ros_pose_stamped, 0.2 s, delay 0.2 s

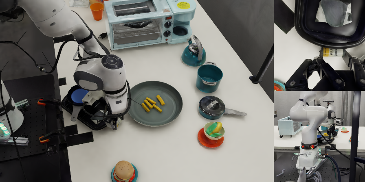R 451 -127 23, 1 0 -100, 66 75 0, 52. Camera 363 -846 1031, 15 65 -75, 97 -23 0
pose: {position: {x: 0.4510, y: -0.1271, z: 0.0233}, orientation: {x: 0.356, y: 0.935, z: 0.000, w: 0.005}}
gripper: {position: 0.0524}

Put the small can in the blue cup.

pose: {position: {x: 0.4475, y: -0.1237, z: 0.1071}, orientation: {x: 0.354, y: 0.935, z: 0.000, w: 0.002}}
gripper: {position: 0.0127}
